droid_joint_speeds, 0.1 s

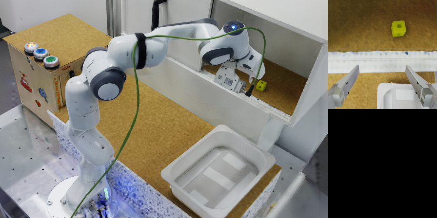R joints -7 -2 -24 -98 17 121 9, 583 -295 345, 50 0 -87, 0 -100 0, 78. Camera -556 -818 1198, 58 47 -66, 67 -74 6

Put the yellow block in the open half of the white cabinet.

[0.02, -0.01, -0.01, -0.02, -0.01, 0.02, 0.00, 0.00]
